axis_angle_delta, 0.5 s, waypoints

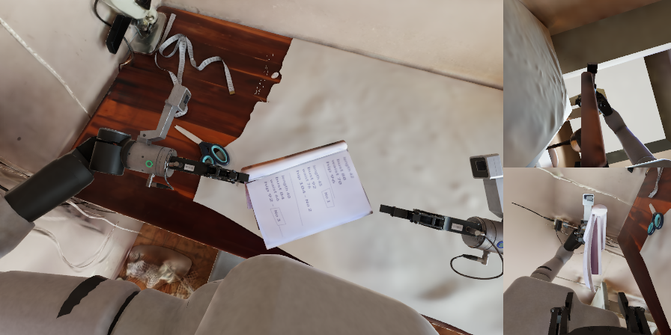R 292 -151 241, -9 100 0, 31 3 -95, 56. L 262 140 246, 11 -99 -6, -26 -8 96, 26. Camera 106 68 756, 34 11 -94, 32 -95 0

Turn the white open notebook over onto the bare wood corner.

right position: -0.9 -0.1 0.0; rotation: 0.63 0.65 -0.42 3.5; gripper: 5.6
left position: 0.4 -1.3 0.7; rotation: -0.36 -0.34 -0.87 2.5; gripper: 0.0
